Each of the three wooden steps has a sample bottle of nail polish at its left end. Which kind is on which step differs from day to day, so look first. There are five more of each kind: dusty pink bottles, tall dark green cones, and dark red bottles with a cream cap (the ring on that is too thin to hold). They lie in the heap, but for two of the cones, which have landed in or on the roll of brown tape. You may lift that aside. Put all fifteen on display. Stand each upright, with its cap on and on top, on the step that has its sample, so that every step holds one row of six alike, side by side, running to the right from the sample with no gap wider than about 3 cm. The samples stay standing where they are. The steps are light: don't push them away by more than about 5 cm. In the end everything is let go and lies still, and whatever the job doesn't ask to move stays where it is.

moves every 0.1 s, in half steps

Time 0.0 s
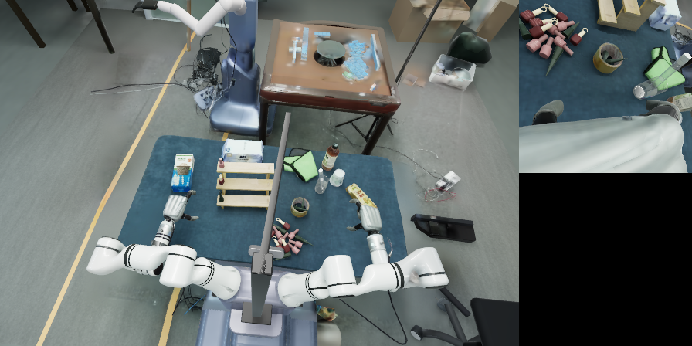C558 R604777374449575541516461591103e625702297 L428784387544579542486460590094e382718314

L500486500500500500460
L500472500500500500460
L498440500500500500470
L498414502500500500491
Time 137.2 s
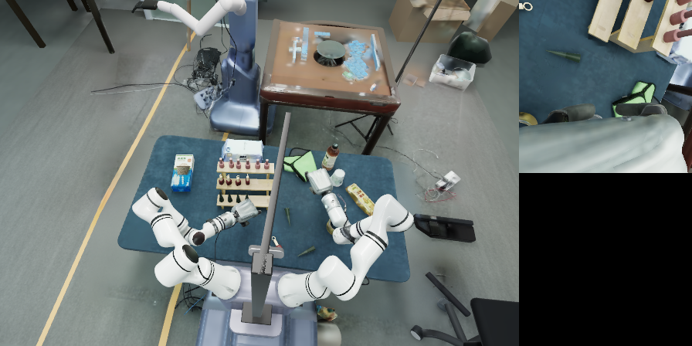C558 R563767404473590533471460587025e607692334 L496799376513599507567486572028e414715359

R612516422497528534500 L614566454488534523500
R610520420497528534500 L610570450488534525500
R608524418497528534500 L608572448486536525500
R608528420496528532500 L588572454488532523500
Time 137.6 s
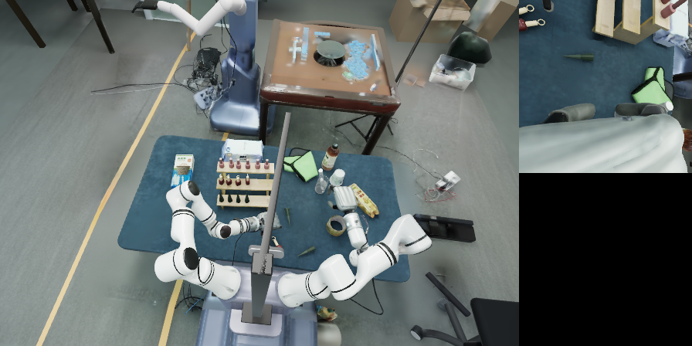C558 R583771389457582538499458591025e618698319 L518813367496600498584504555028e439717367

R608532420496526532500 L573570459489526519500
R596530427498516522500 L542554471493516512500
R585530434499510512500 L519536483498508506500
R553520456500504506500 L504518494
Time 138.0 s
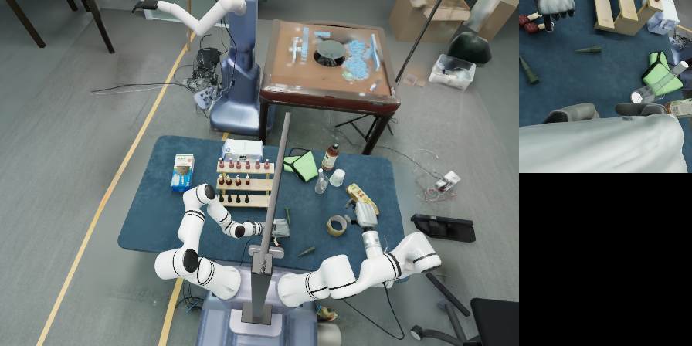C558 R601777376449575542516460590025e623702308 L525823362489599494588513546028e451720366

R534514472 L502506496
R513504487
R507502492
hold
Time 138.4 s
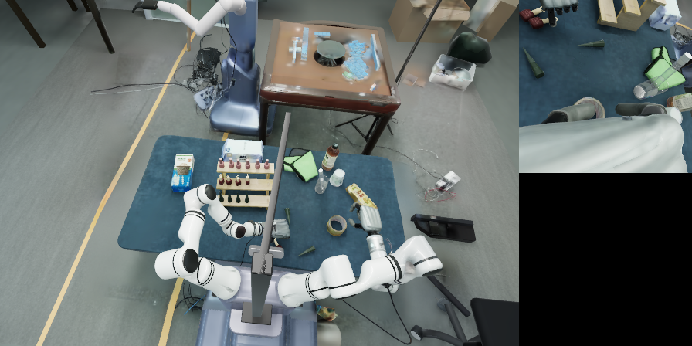C558 R604778373449575542516460590025e623703306 L526823362488599494588513546028e451720366

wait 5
L498512500
L496522500
L492532495
L494534496
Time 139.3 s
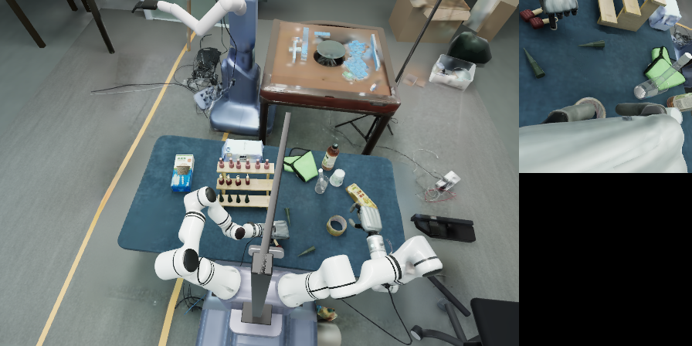C558 R604778373449575542516460590025e623703306 L525828362488599495588513546028e451724365

L494526496
L496516498
L498510498498500500471
L500508498498500500471
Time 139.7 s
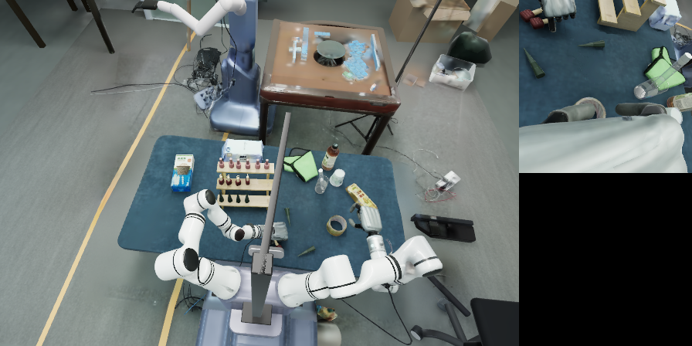C558 R604778373449575542516460590025e623703306 L524831362488599494588513546011e450727364

L500504498500500500493
L498502498500500500494
L496502498500500500494
L496502498500500500494
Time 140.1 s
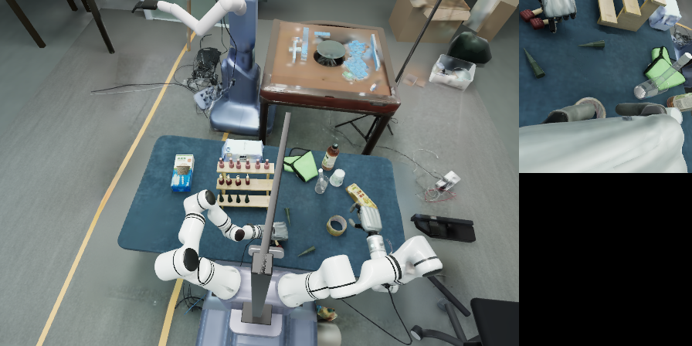C558 R604778373449575542516460590025e623703306 L525831362489599494588512546011e450727364

L498502498
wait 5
L500490498
L502480500
L498456526506506496494
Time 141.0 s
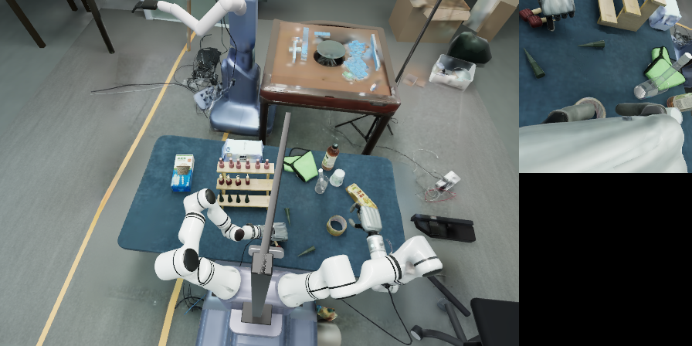C558 R604778373449575542516460590026e623703306 L524829361488599494588513545011e449725365

L492436552515510493494
L478432583533518488494
L469436598547528486494
L460440607557526488494
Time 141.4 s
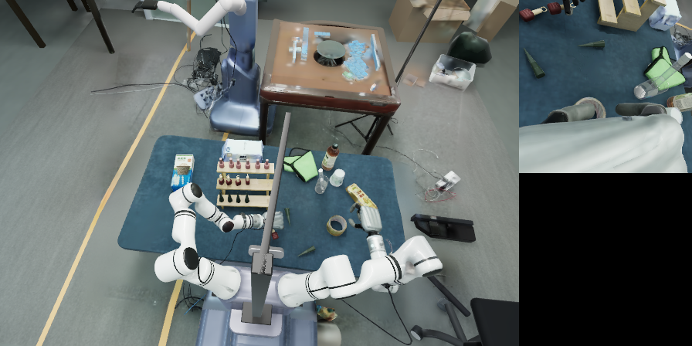C558 R604778373449575542516460590026e623703306 L519817377496598520595497533011e437719366

L460438609563522493494
L462436599567514495494
L463432597570508497494
L467434588568502501494
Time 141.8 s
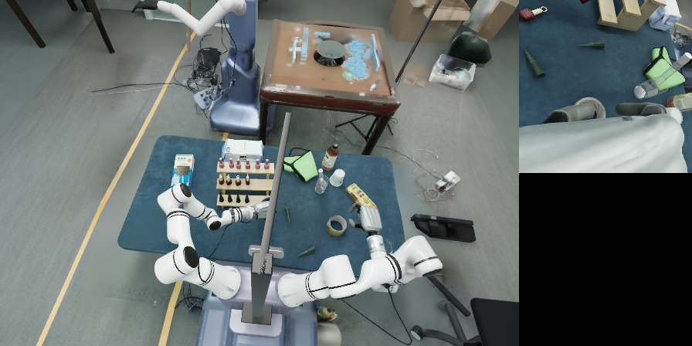C558 R604778373449575542516460590026e623703306 L510805397501577564597485517011e429719365

L469432586570496505494
L474436584569490511494
L474440582567484515494
L476450582563478521494
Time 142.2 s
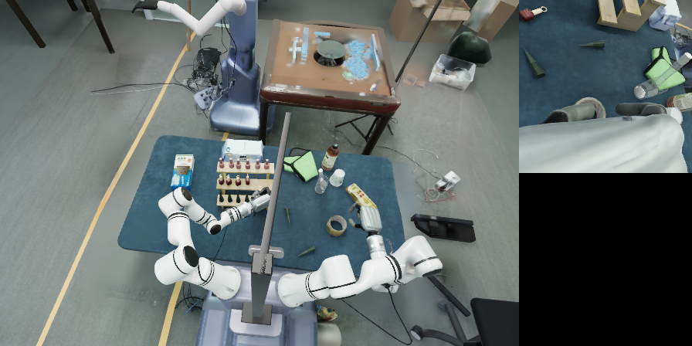C558 R604778373449575542516460590026e623703306 L504793414489535593598489516011e430725364

L478458583560474527494
L484478575546476526494
L487494565534480523494
L493510538519488511494
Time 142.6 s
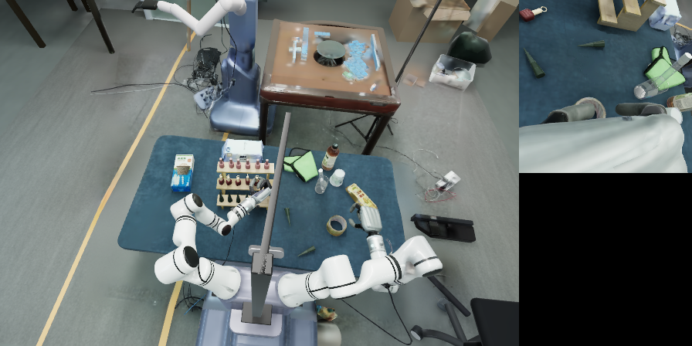C558 R604778373449575542516460590026e623703306 L500791428471502596596500529011e438733362

L501520514506496502494
L504518502
L502508502
hold
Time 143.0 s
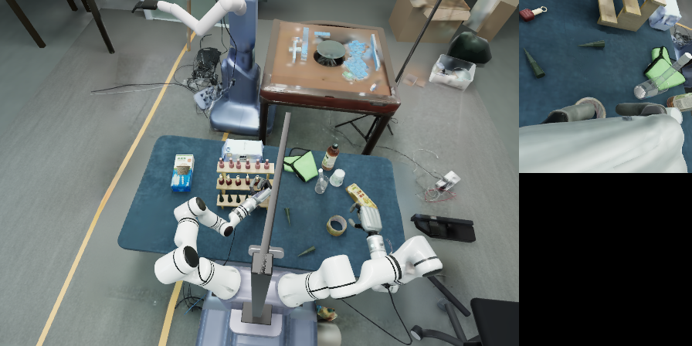C558 R604778373449575542516460590026e623703306 L501793429471500596596500529011e440736361

hold
hold
hold
L500502500500500498519
L500502500500500498519
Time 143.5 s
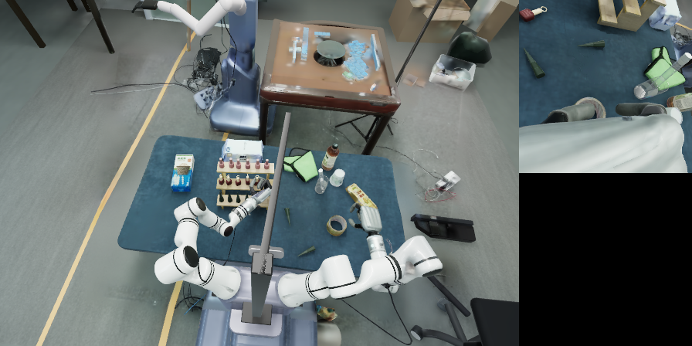C558 R604778373449575542516460590026e623703306 L501794429471500596596500529015e440737360

L500502500500500500511
L500494504
L500494504
L500494502
L503490492
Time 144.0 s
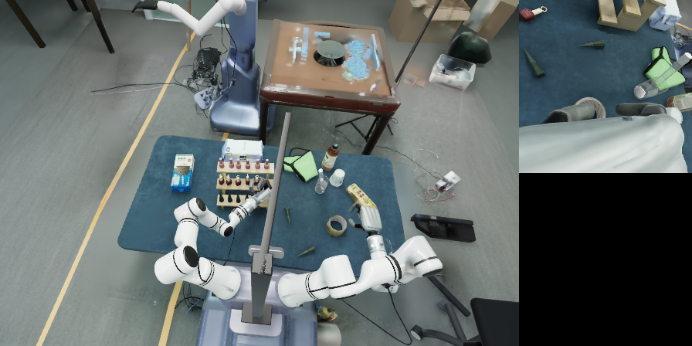C558 R604778373449575542516460590026e623703306 L501794429470500596596500530020e440737360

L505486484
L513490457488498493500
L519492433479496488500
L522514423458496477507
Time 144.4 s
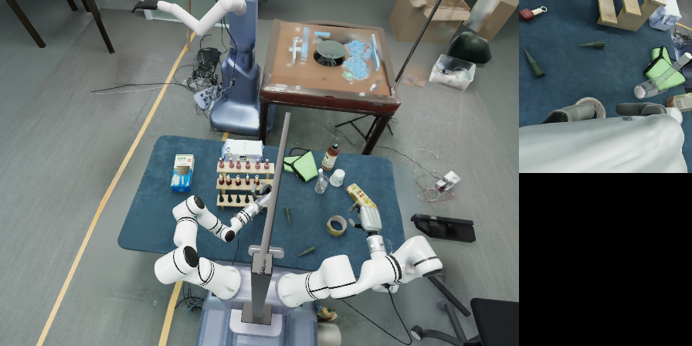C558 R604778373449575542516460590026e623703306 L504793418470513594595497531021e438734361

L516534427440494467507
L512544427436492469505
L514550421434494469500
L514550415434494469500
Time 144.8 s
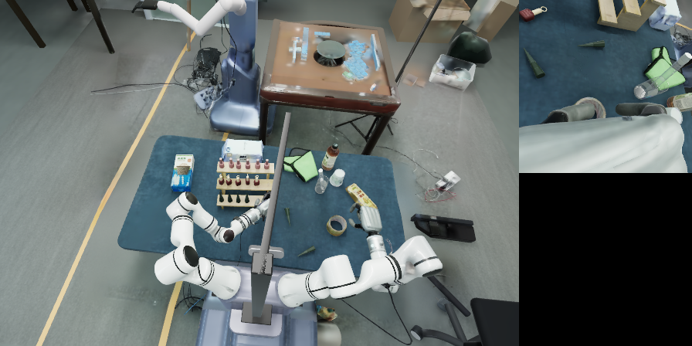C558 R604778373449575542516460590026e623703306 L508801402475560576592491538024e432730362

L513546413436494471500
L515544407436494471500
L513542407436492473500
L513540405436492471500
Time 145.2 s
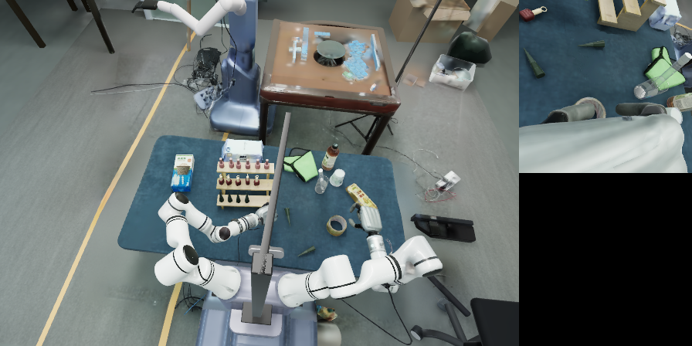C558 R604778373449575542516460590026e623703306 L511810383489592538587491548024e425730360

L513536403438492471500
L513536405438490471500
L515536409438488469500
L514540419448488474500
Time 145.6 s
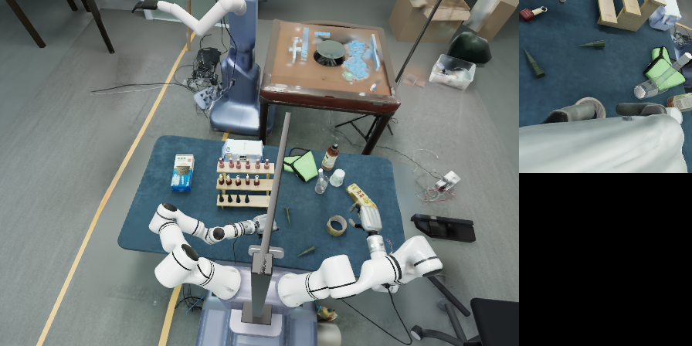C558 R604778373449575542516460590026e623703306 L514818365509599494581496558024e415738352

L514544425455490479500
L514534449473494486500
L508526473490498495500
L507510490
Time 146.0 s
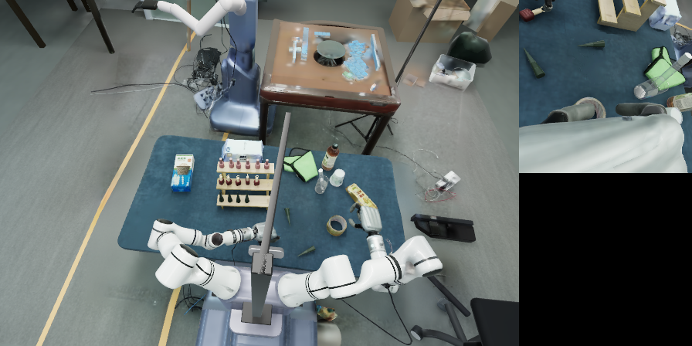C558 R604778373449575542516460590026e623703306 L516824356517596478579500562024e412747342

L502504496
hold
hold
L507512492498502500500
L511522485496504500500
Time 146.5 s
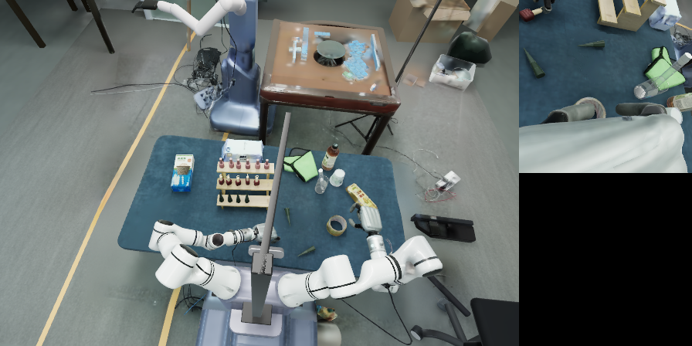C558 R604778373449575542516460590026e623703306 L517826355517596477579501561024e413749341

L513528481
L515528481504502500500
L511522487
L505516492
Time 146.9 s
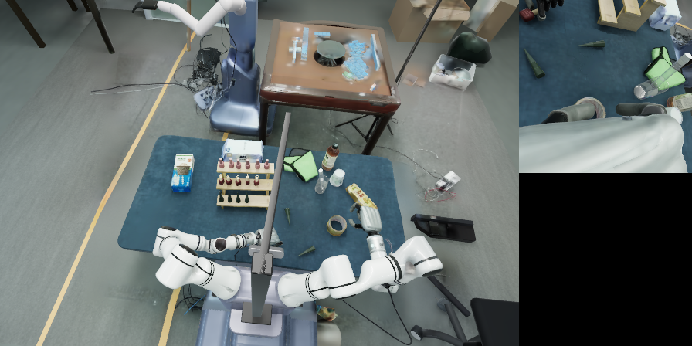C558 R604778373449575542516460590026e623703306 L519830352517596478580500560024e415753337

L498512502500500500474
L500508500500500500474
L500504500500500500493
L500502500500500500493
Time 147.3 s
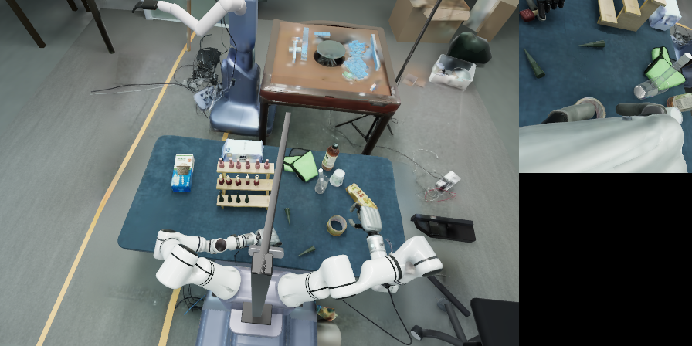C558 R604778373449575542516460590026e623703306 L519832352517596478580500560012e415755335

L498502500500500500493
hold
hold
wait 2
L500490500
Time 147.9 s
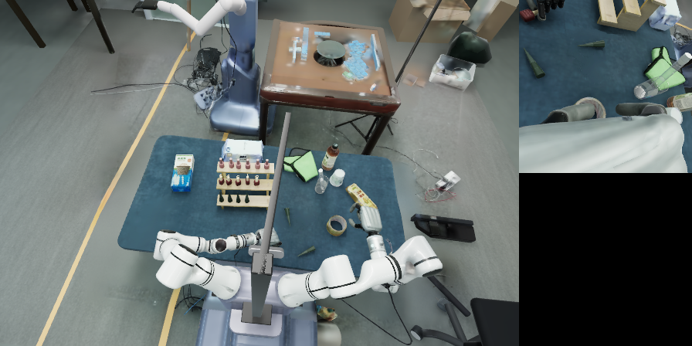C558 R604778373449575542516460590026e623703306 L519832352517596478580500560012e415754336

L502480500
L500464526508502503493
L496454552516506505493
L493454590533510511493
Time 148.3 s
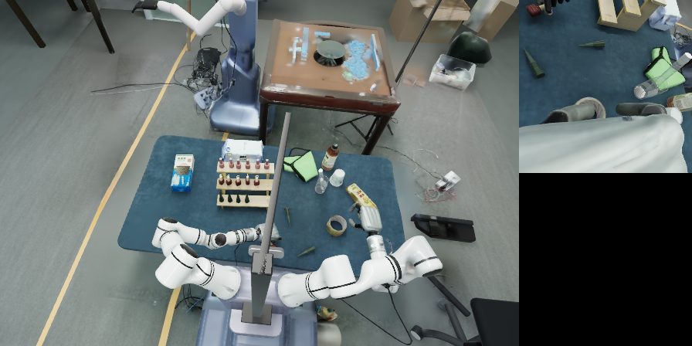C558 R604778373449575542516460590026e623703306 L518825360512598487582497557012e417746346

L496458610547514518493
L501452616555510520493
L506446613557508520493
L510438603556506522493
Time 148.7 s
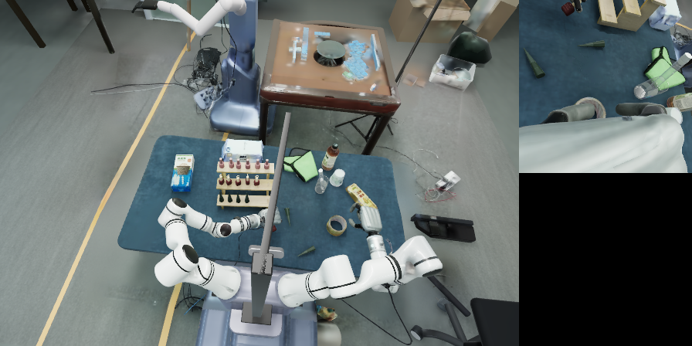C558 R604778373449575542516460590026e623703306 L518816383497597526587490548012e426734359

L511432599558502524493
L509426591558500524493
L503426590558498526493
L495430592558496530493
